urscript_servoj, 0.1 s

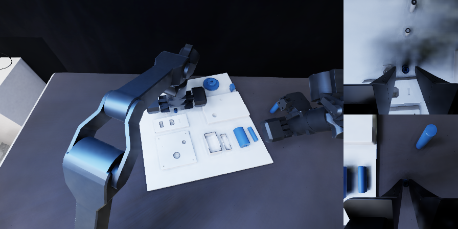R joints -1 103 64 -31 -6 -15, 389 -240 31, 34 9 -93, 26 -96 0, 9. L joints -21 131 108 -57 -6 -32, 456 93 27, 20 3 -98, 19 -98 1, 33. Camera 118 70 538, 52 6 -85, 5 -100 -4
servoj([-0.0230, 1.7950, 1.1197, -0.5474, -0.0977, -0.2678]) # right
rq_move(229) # right
servoj([-0.3702, 2.2837, 1.8792, -0.9905, -0.1063, -0.5513]) # left
rq_move(157) # left

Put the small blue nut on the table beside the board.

servoj([-0.0208, 1.7927, 1.1161, -0.5459, -0.0941, -0.2597]) # right
rq_move(151) # right
servoj([-0.3710, 2.2818, 1.8750, -0.9890, -0.1061, -0.5525]) # left
rq_move(248) # left
